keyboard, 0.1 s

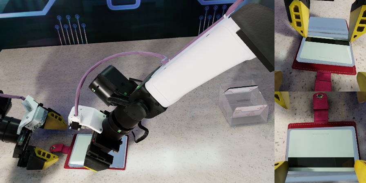R -125 474 336, -62 79 4, 7 1 100, 84. L -214 465 349, 88 47 3, 4 -1 -100, 95. Camera 495, -2 66 75, 100 4 0

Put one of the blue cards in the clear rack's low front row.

R> d2 r2 q1 x4 L> d2 f1
